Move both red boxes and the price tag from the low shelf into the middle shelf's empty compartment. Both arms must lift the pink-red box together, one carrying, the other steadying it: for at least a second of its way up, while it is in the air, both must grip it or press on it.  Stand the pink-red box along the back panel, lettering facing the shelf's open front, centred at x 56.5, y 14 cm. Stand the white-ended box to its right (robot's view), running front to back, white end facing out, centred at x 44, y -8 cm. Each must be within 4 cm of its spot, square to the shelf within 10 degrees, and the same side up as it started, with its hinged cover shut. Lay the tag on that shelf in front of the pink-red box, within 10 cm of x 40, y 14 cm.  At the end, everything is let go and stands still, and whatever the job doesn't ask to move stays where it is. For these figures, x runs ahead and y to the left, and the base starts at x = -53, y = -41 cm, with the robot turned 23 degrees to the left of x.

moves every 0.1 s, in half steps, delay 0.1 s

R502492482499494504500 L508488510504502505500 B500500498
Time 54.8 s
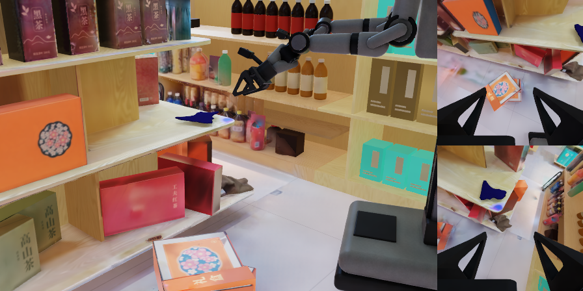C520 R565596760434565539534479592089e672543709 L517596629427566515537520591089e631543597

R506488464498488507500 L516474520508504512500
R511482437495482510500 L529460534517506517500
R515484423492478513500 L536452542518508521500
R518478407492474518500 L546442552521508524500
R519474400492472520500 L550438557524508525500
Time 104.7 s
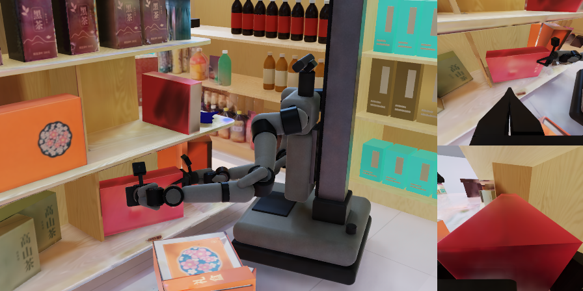C520 R445713710411499455455502589089e574693736 L431685631471533590595500530000e535662603

R500500496
R500500496
R500502496
R501502497
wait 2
R502502499500498500460
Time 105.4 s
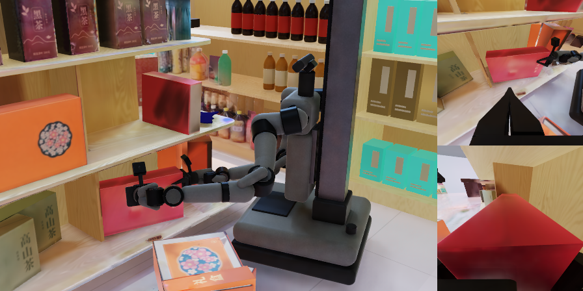C520 R445712710411498455455501589089e574693736 L431685631471533590595500530000e535662603

R502500499500498500460
R500502500499500498460
R500500500500500500460
R500502500500500500460
hold
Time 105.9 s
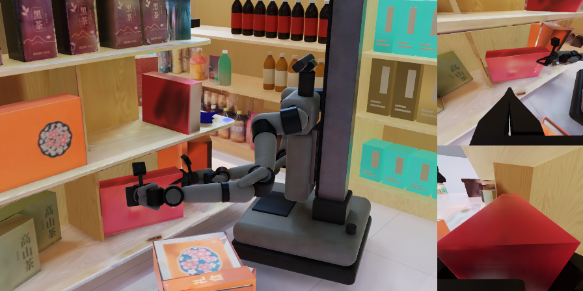C520 R445712710411498454454501589079e575693736 L431685631471533590595500530000e535662603

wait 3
R503478501
R504456500500500504490
R510432498498500510490
R512416493495498513490
R507420490495498513490
R525430482497492512490
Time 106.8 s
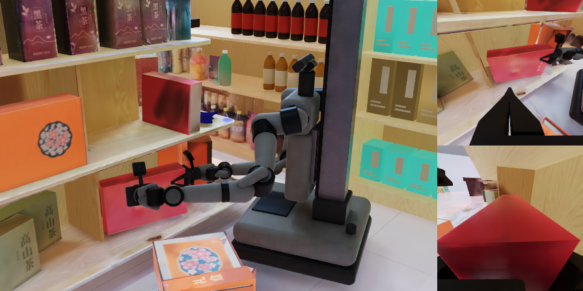C520 R448707709412499453453500588079e579694738 L431685631471533590595500530000e535661603

R547442473496486511490
R563450464495482509490
R540464472496486506490 Le499490494
R539460474497488508490 L501506502e501492493
R547448473497486508490 L501510502
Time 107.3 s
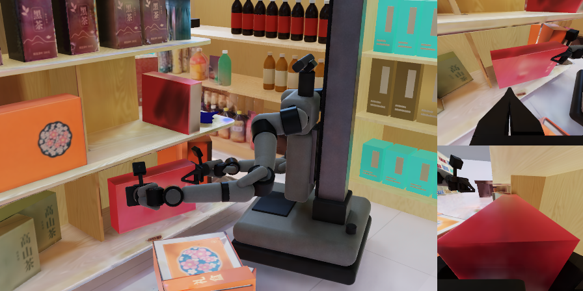C520 R458702704417498444444500583079e587696741 L431685632471533590595500530000e535661602

R560440458495480509490 L502512504
R541452464495484509490 L502510504500498500500
R541458473494488507490 L503512507
R549450472494486507490 L505516515500498500500
R559440461495482509490 L504516520500496500500
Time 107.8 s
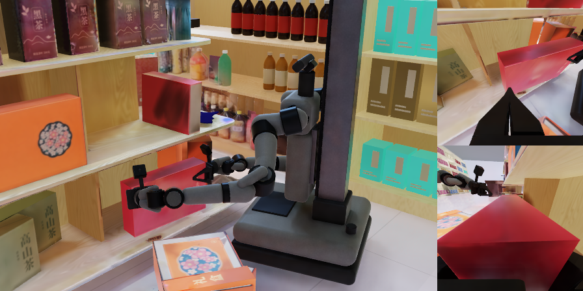C520 R471698698424499434434500576079e595695746 L431688631469534589595500533000e536661602

R553436457494482507490 L511508530
R545436469494486507490 L516500530
R526426484494492507490 L522480536
R510416489492496508490 L529466542
R499408492493500510490 L522452534
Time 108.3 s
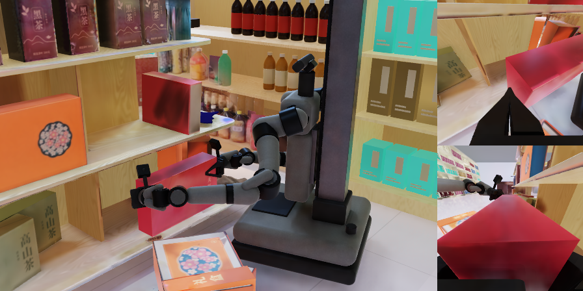C520 R481689691432499426426501568079e600694750 L434687636467535588594500535000e540663601

R494404492495500509490 L514452522
R490402487493500510490e465492515 L506448513
R485398487494500511490e459492516 L501440513
R485396487494500511490 L501436513501506502500
R488394488492502512490 L501434513501508502500
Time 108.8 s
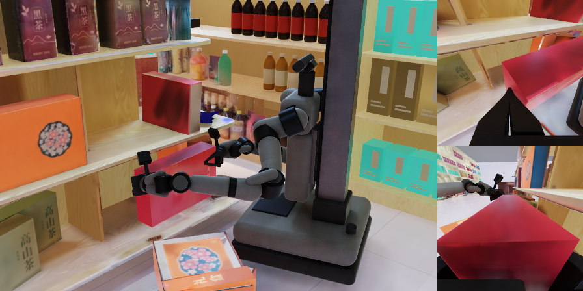C520 R481678689433500426426501567079e596693753 L434677635464534587592500538000e542662599

R487394486491502510490 L501434513500510500500
R488396488493502510490e450488507 L501436513502510499500
R487396486494500511490e446486511 L504436509504510498500
R489398485494500511490 L505438511504510498500
R489400485493500510490 L505438511502510499500
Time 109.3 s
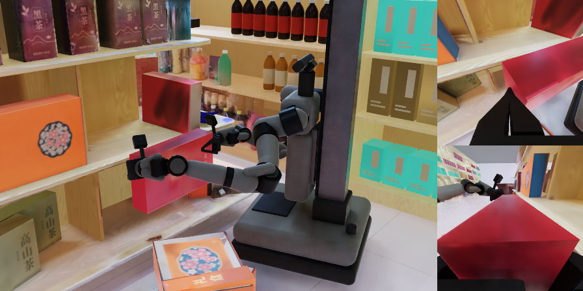C520 R477662686433499426426501567079e586690755 L431661633463534586592501539000e538656598

R492398486493502510490 L505434511502512499500
R492396486494502511490 L507434510502512499500
R492398486494500511490e443478499 L507432510504512498500
R490398487494500511490e442476502 L506434513504510498500
R490400487494502511490 L506436513501510497500
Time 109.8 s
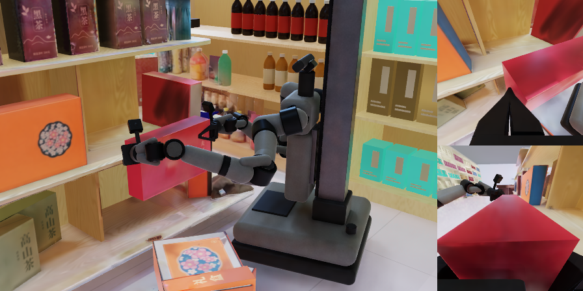C520 R475648683433499426426501567079e575687754 L428646630463534586592501539000e534649598

R492402486493500510490 L505436511501512497500
R492402486493500510490 L507436510502512499500
R492408486493500510490 L504450494502512499500
R494414487493502510490e452474490 L500462476504512498500
R493416490493504510490e452472490 L501472462503510497500
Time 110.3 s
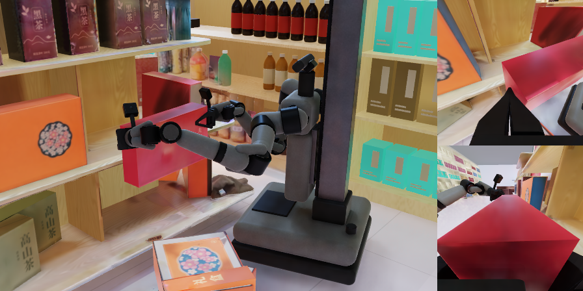C520 R473634680433499425425501567079e564682751 L426633626464534587593502537000e530641598

R491412495494508511490 L498476446
R489404494496512511490 L526476465501498502500
R488400492495516509490 L559474496503496503500
R490408493493516510490 L563496514503498501500
R491412491493514510490 L555534526502498495500
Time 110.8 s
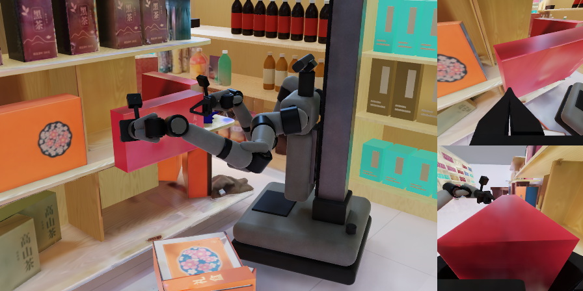C520 R468620679426499433433500574079e553676746 L432623618462531588592503539000e531640597

R488420492494518507490 L558530531503496497500
R482436499496522506490 L541520548
R485444505495520509490 L519530557503500501500e530532498
R481462511495520509490 L504540568e522524499
R477474517497522508490e494504457 L501542572
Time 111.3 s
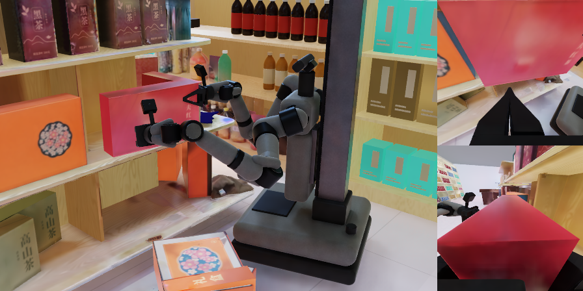C520 R463611678417498445445500583079e546671737 L440630626460529587591500542000e539652597

R478478519495522509490e499508452 L496536576501504502500
R483476516494516507490 L494534577
R485478511494514507490 L492532576503504503500
R485474511495514509490e501502467 L493526578503504503500
R484474518494516511490e503506462 L490524577503506503500
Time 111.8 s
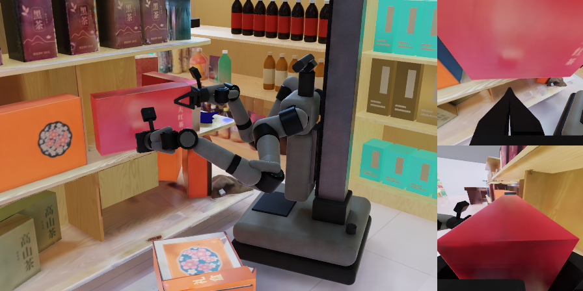C520 R456614682409499459459498591079e546672731 L437640642460528587591499542000e541656598

R485476515493512510490 L490524577502506504500
R490480507495508509490 L491522574502504504500
R492478508495508509490 L494516570502506504500
R499470507495506509490e503502472 L499506546502506504500
R502480505495506509490e507508471 L503502531
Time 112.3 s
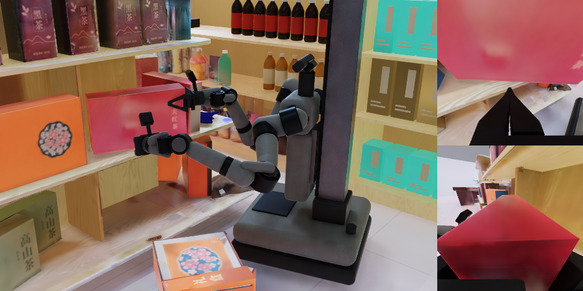C520 R452616685405499467467498595079e548674727 L433648656461526588591498541000e538656599

R504492500494502507490 L502502530
R507502495495500504490 L505510531
R504502500 L506510524
R504498500496500506490 L506504519
R504498500e512510482 L506504519
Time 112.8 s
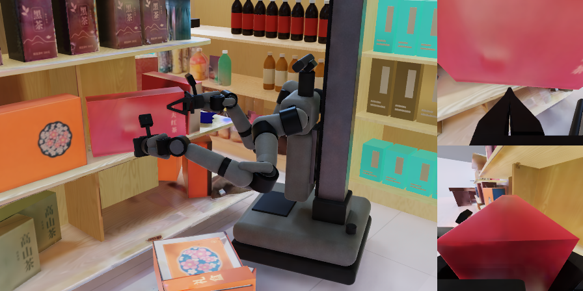C520 R451620686405499469469500595079e550677724 L432650659461526589591499540000e537657599

R504500500499500503490e510510478 L508502518
R503502503 L507502516
R503506501 L505504517
R504508500497500499490 L505506517
R504510498 L505504515
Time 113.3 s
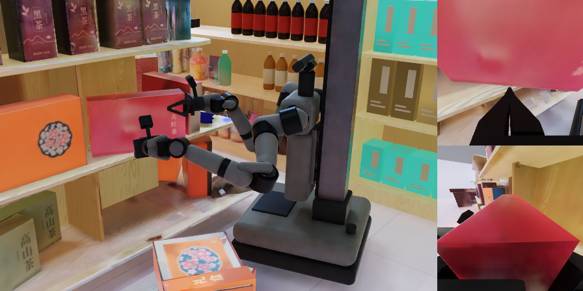C520 R452622686405498469469501595079e552678722 L432651660462525589592499540000e537657599

R504506498 L506500515
R504504498 L506500513
R504504498 L506498513
R504504498 L506500513
R502504499 L506500513
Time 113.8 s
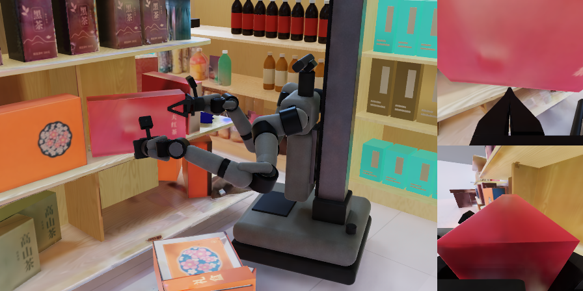C520 R452622686405497469469501595079e553679722 L432652661462525589592499540000e537657599

L506498513
R500504500 L504496509
L502498505
hold
hold
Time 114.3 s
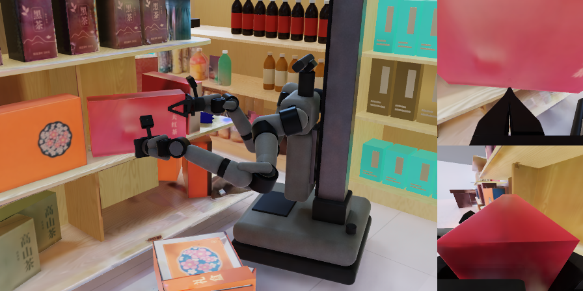C520 R452622686405497469469501595079e553679722 L433652662462525589592500539000e537657599

hold
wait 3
R500504500502500499514 L500502500500500500540
R500502500502500499512 L500502500500500500540
R502502499500500500511 L500502500500500500540
R501496502 L500502500500500500540
